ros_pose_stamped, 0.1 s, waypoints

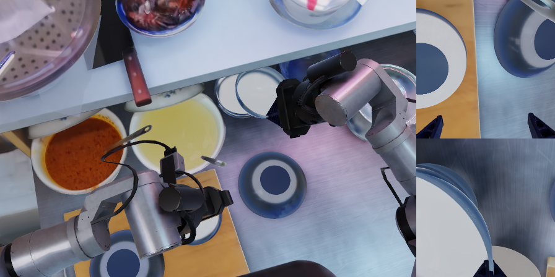R 500 -220 143, 34 23 -91, -94 7 -33, 3. L 323 -29 170, 18 -39 -91, 3 -92 40, 71. Camera 124 31 1084, 36 -10 -93, -26 -96 0
right_pose: {position: {x: 0.4997, y: -0.2204, z: 0.1428}, orientation: {x: -0.679, y: 0.703, z: -0.037, w: 0.208}}
right_gripper: {position: 0.0025}
left_pose: {position: {x: 0.3229, y: -0.0292, z: 0.1695}, orientation: {x: 0.975, y: 0.030, z: 0.085, w: 0.201}}
left_gripper: {position: 0.0708}

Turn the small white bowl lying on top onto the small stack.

right_pose: {position: {x: 0.5309, y: -0.2053, z: 0.1359}, orientation: {x: -0.695, y: 0.694, z: -0.088, w: 0.168}}
right_gripper: {position: 0.0000}
left_pose: {position: {x: 0.3322, y: -0.0131, z: 0.1424}, orientation: {x: 0.990, y: -0.017, z: 0.100, w: 0.102}}
left_gripper: {position: 0.0720}
